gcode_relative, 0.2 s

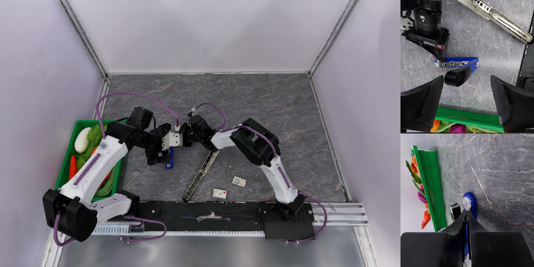R 316 168 21, 32 81 -48, 6 -53 -85, 0. L 202 169 166, 15 -57 -81, -99 -6 -14, 81. Camera -161 14 954, 48 2 -87, 1 -100 -2

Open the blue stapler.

T2 G91 G1 X-21.3 Y-2.2 Z3.3 A-0.2 B2.6 C-0.1 S80.8
